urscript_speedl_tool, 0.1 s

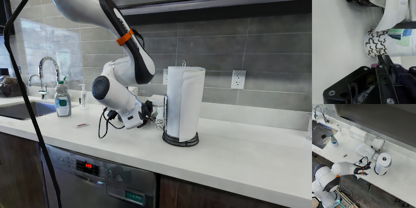R -20 232 698, 41 52 75, 42 -84 35, 7. Camera 312, 1 22 97, 100 -3 0

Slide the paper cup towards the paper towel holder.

speedl(in_tool([0.013, 0.031, -0.071, 0.00, 0.00, 0.00]), a=5)
rq_move(117)
